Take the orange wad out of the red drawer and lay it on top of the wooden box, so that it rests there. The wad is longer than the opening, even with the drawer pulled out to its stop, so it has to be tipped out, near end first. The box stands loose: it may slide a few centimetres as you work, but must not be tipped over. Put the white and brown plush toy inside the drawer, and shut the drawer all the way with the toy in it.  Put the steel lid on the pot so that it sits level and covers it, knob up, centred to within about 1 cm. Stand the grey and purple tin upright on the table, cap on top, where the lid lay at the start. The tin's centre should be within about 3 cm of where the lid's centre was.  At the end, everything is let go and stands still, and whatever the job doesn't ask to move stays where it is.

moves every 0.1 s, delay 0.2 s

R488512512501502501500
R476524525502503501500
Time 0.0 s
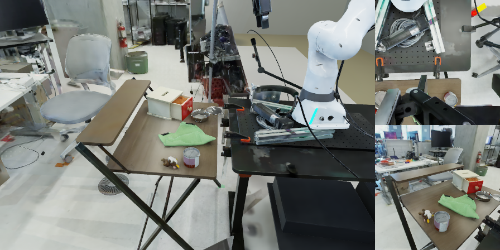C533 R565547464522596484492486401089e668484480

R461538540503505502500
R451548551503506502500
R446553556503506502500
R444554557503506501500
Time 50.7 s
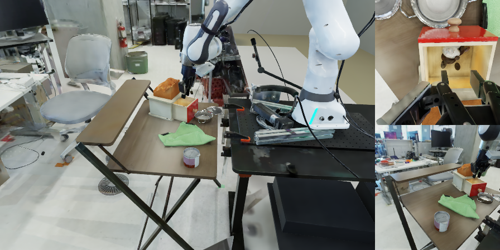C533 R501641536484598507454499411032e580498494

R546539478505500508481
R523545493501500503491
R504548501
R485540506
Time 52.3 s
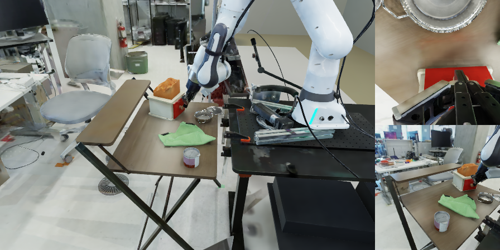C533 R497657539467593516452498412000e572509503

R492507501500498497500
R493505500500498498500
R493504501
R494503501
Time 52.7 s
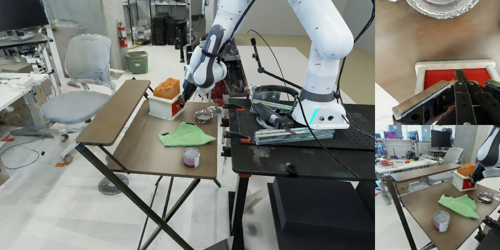C533 R493658540467593516453499412000e570511503

R496502501
R497501500
R498501500
hold
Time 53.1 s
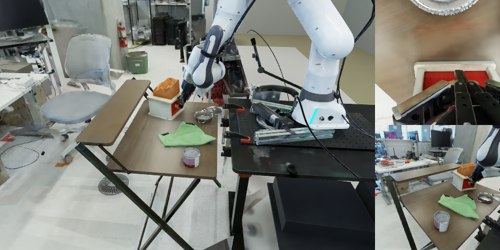C533 R492659540469594516454500411000e570512503

hold
hold
hold
hold
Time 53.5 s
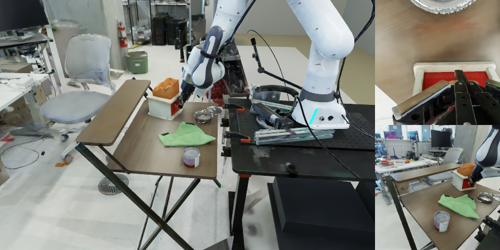C533 R492660540469594516454500411000e569512502

R515498493499500498500
R531496486498500496500
R551496480495500490500
R568494476492500485500
R578491475490500482500
R582489476489500480500
R563498481492500485500
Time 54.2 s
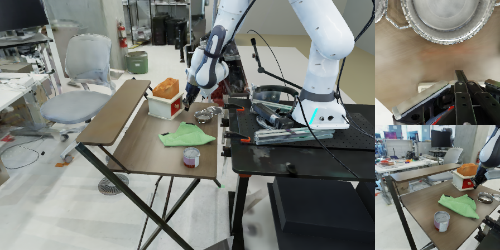C533 R502662537478597512453500412000e571510502

R543508487495499491500
R520514492497499496500
R506517497498498497500
R495513502
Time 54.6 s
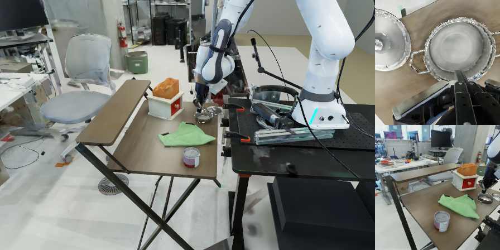C533 R517662533491599505452500412000e575505501

R486509505
R483505508
R482503510
R488502507
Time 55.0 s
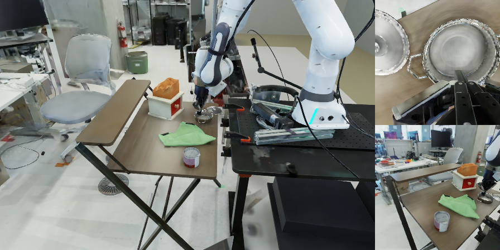C533 R516666534493600504453500412000e573508502

R494502504
R500503501
R503503499
R504502499
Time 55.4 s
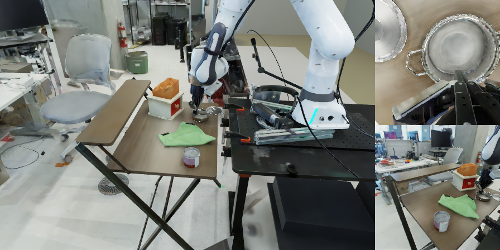C533 R512666536492600504453500412000e572509502

R503501499
hold
hold
hold
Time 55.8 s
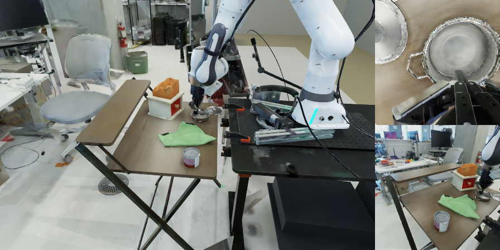C533 R512667536493600504453500412000e571510502

R499499498
R499499498
hold
hold
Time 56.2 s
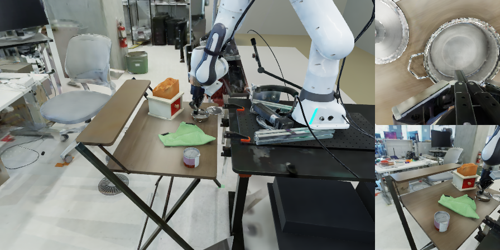C533 R512667536494600504454500411000e571510503

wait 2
R503484498
R506469497
R519460506500498500537
R535456515499496498537
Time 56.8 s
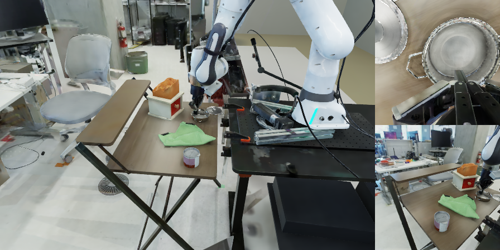C533 R512666536493600503454500411000e572509503

R555467529499492497534
R568480540499490495525
R575492546499488495517
R576499546499488495508
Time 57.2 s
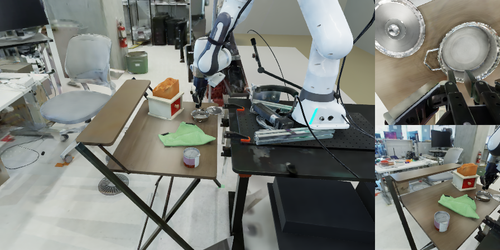C533 R516658539494600502457499410020e578503504

R553500529499491497500
R530498511499495498500
R510496496499497500500
R501495489
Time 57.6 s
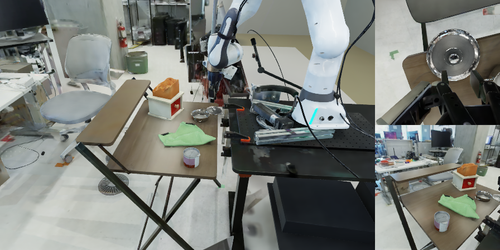C533 R537657556499600500467500406037e586499512

R500495489
R503495493
R505496496
R504497498
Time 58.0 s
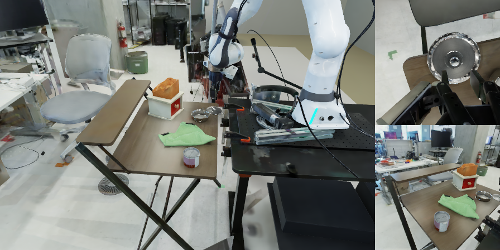C533 R539657555499600499470499405037e587499513

R502498500
hold
hold
R500502502
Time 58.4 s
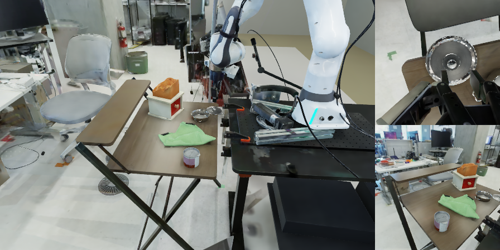C533 R540656554499600499470499405037e588497513

R500502502
R500502502
R500502502
R500502502
R499502502
R499502502
R499502501
R499502501
R499502501
R499502501
R499502501
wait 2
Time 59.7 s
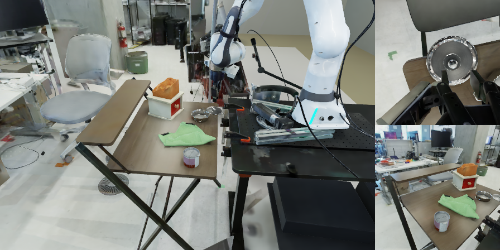C533 R540656554499600499470499405037e588497513

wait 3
R499511501
R500522501
R500531501
R500536501
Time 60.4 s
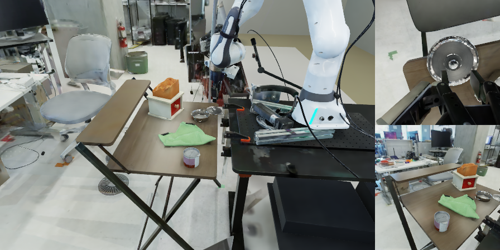C533 R540657555499600500470499405037e587499513

R498534500
R496531500
R495521500
R495512500
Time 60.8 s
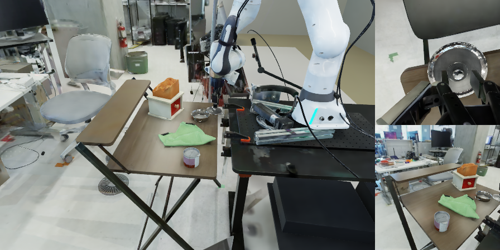C533 R541666555500600501471501404037e583504516

R495504499
R495500499
R496499498
R497499498
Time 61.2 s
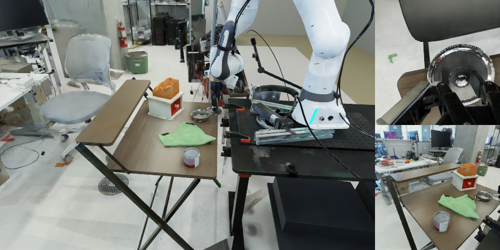C533 R541670555500600501471501404037e580508518

R499499498
hold
hold
hold
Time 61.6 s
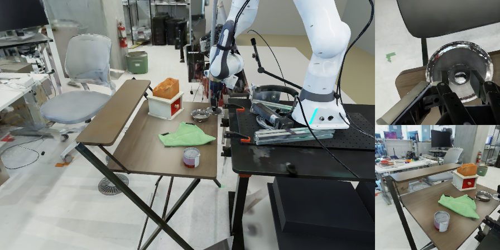C533 R540670555499600500470499405037e581508519

hold
hold
hold
R501499500500500499462
R501499500500500499462
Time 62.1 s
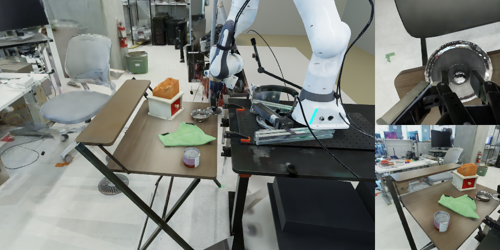C533 R540670555499600499470499405037e581508519

R501499500500500499465
R501499500500500499475
R501499500500500499483
R501499500500500499483
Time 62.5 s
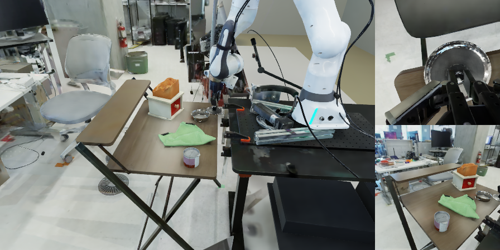C533 R540670555498600499470499405017e581508519

R501499500500500499483
hold
hold
hold
hold
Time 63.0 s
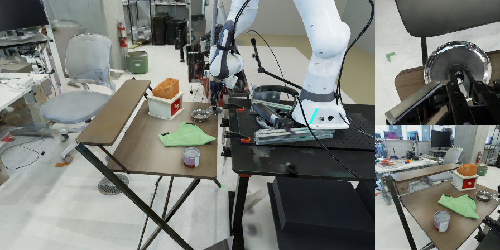C533 R540670555499600500470499405017e581508519

R498482498
R496465496
R481454480
R469450464
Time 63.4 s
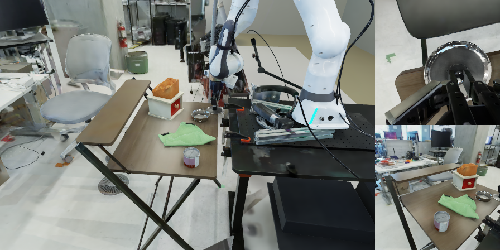C533 R540669555500600499470499405017e581506517

R458459446
R453470437
R454488438
R457503445
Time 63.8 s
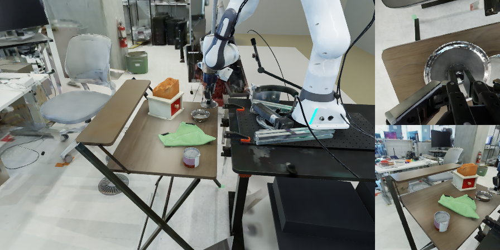C533 R529656546499600499470498405017e583499508

R472509468
R485511489
R496511505
R500510512
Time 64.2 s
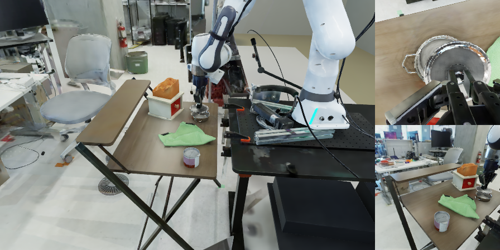C533 R516653527498600498470498405017e581498499

R501508511
R499507506
R498505502
R498503499
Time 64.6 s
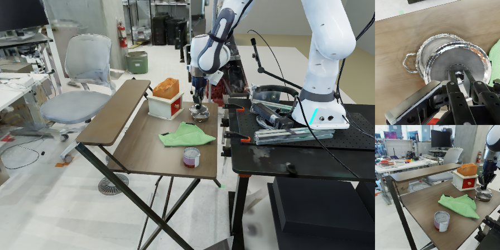C533 R516654529499600499469499405017e580499498

R498501498
R499499497
R499498497
R500498498
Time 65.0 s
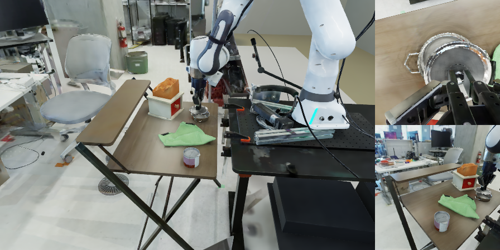C533 R516656530500600500470500405017e579500499

R500498499
hold
hold
hold
